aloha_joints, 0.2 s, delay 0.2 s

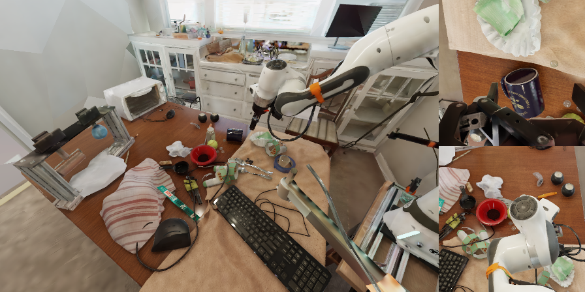R joints -2 28 17 -100 -32 137 5, 706 127 182, 27 -16 -95, -44 86 -27, 88. Camera 255 718 677, 58 -45 -68, -62 -79 0
[-0.038, 0.484, 0.300, -1.751, -0.558, 2.398, 0.088, 1.00]

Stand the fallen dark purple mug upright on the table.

[0.000, 0.752, 0.293, -1.454, -0.607, 2.385, -0.078, 1.00]
